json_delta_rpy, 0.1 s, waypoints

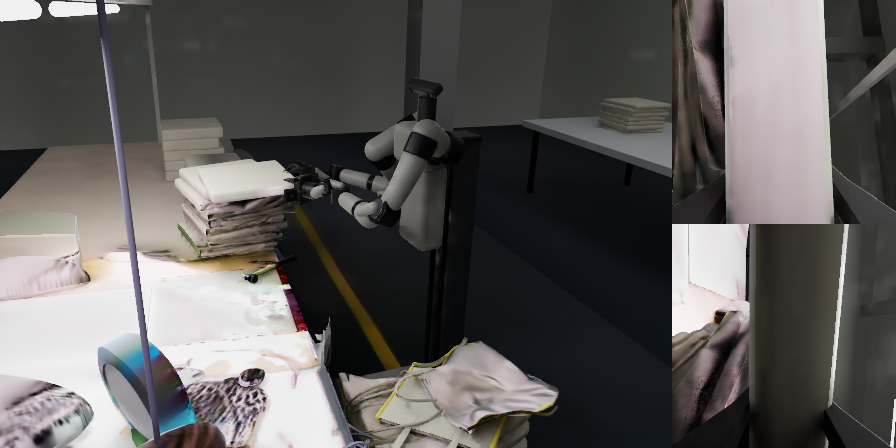R 349 -441 328, 97 26 0, 0 0 100, 31. L 366 -330 331, 55 -83 1, -2 0 100, 40. Camera 938 1686 942, -33 -88 -34, -93 35 0

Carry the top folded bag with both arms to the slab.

{"right": {"rotation": {"roll": 0.3, "pitch": -0.7, "yaw": -0.6}, "grip": 0.00}, "left": {"position": {"x": 1.0, "y": 0.1, "z": 2.1}, "rotation": {"roll": -0.6, "pitch": 0.7, "yaw": 0.2}, "grip": 0.00}}
